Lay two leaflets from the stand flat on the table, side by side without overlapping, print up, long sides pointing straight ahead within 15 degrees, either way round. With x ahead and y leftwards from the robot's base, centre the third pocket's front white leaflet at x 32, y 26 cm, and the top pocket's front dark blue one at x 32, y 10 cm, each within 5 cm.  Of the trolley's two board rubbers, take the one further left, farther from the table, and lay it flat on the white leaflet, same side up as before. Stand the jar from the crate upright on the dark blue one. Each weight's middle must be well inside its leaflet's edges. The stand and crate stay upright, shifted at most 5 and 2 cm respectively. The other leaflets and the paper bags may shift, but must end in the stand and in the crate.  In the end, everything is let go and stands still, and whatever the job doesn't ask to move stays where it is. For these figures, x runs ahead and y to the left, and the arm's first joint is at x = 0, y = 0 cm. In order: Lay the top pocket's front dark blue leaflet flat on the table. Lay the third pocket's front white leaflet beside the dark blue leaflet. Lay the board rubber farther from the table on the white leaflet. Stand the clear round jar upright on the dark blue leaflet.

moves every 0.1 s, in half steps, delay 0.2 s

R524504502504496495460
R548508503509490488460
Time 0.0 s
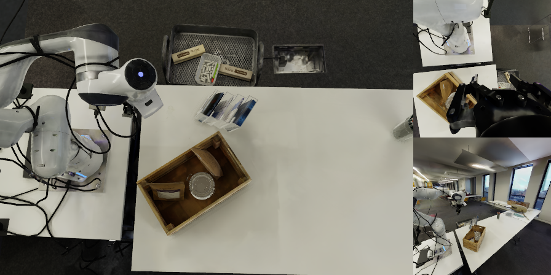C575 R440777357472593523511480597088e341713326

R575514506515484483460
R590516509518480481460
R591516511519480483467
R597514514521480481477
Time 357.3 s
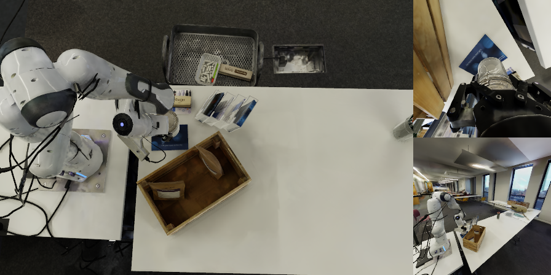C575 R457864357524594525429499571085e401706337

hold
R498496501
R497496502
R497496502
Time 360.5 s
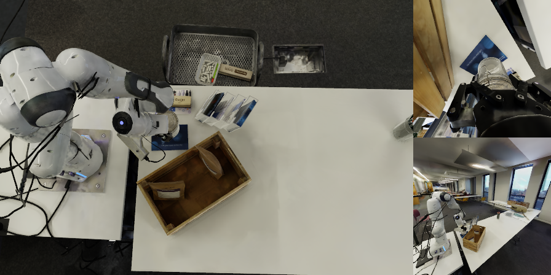C575 R457863357524594523429500571085e401706337

hold
hold
hold
hold
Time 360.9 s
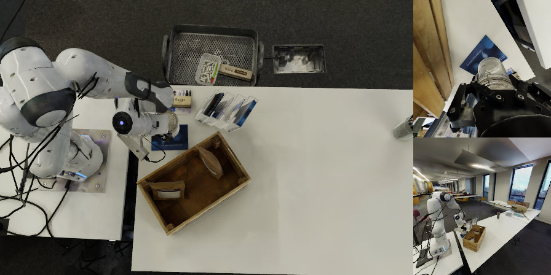C575 R457863357524594524429500571085e401706337

hold
hold
hold
hold
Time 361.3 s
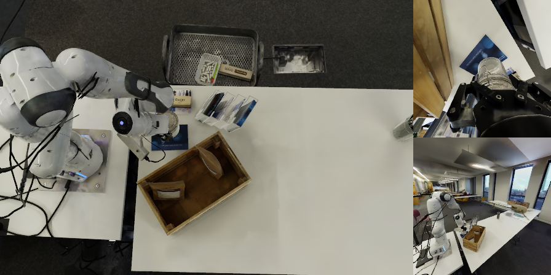C575 R457863357524594524429500571085e401706337

hold
hold
hold
hold
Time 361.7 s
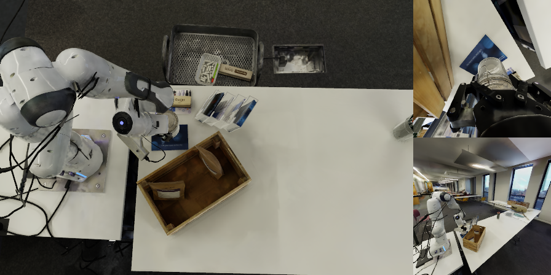C575 R457863357524594524429500571085e401706337

hold
hold
hold
hold
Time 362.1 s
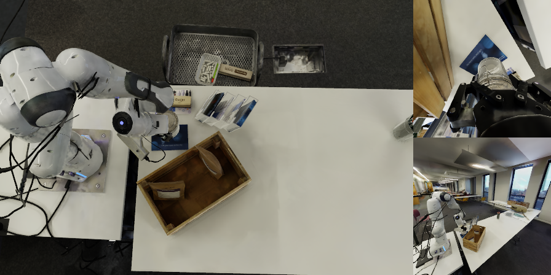C575 R457863357524594524429500571085e401706337

hold
hold
hold
hold
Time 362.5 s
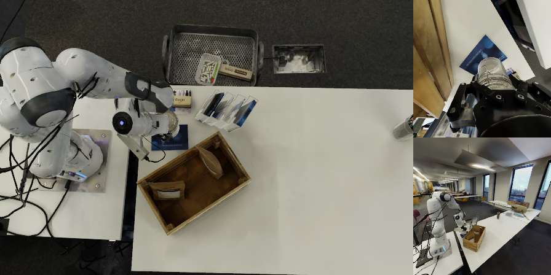C575 R457863357524594524429500571085e401706337

hold
hold
hold
hold
